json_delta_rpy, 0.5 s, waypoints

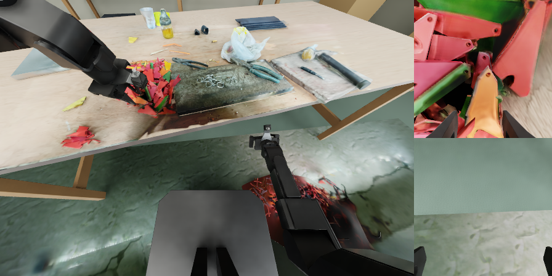R 562 -283 -289, 83 -10 -54, -1 -99 17, 99. L 515 252 30, 26 -12 -96, -92 26 -29, 36. Base. Camera 219 23 280, 50 0 -86, 0 -100 0

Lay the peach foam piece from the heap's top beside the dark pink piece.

{"right": {"position": {"x": 0.1, "y": 0.1, "z": 0.2}, "rotation": {"roll": 0.0, "pitch": -0.1, "yaw": 0.0}, "grip": 1.00}, "left": {"position": {"x": -0.9, "y": -0.3, "z": -7.4}, "rotation": {"roll": 1.0, "pitch": 2.0, "yaw": -0.4}, "grip": 0.35}}
